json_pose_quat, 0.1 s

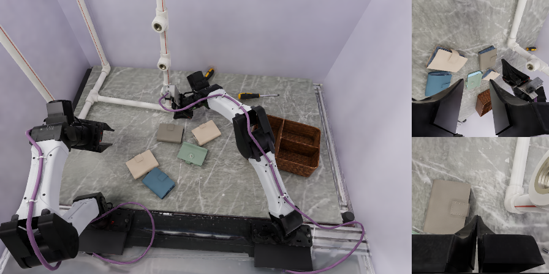R 428 110 60, -4 81 -58, 99 10 8, 0. L 236 300 181, 54 -6 -84, 83 -9 55, 44. Camera -180 -46 910, 52 2 -85, 7 -100 2
{"right": {"position": [0.428, 0.110, 0.060], "rotation": [0.314, -0.582, -0.673, -0.330], "gripper": 0.000}, "left": {"position": [0.236, 0.300, 0.181], "rotation": [0.214, 0.713, 0.641, 0.190], "gripper": 0.044}}

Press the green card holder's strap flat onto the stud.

{"right": {"position": [0.430, 0.127, 0.070], "rotation": [0.322, -0.572, -0.672, -0.344]}, "left": {"rotation": [0.214, 0.713, 0.641, 0.189]}}
